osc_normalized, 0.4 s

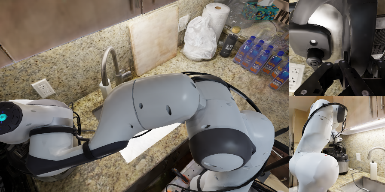R 578 443 284, 46 13 -88, -28 96 0, 28. Camera 102 296 889, 44 -40 -80, -67 -74 0

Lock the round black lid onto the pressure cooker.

[-0.009, -0.003, -0.068, -0.020, 0.059, -0.003, 0.99]
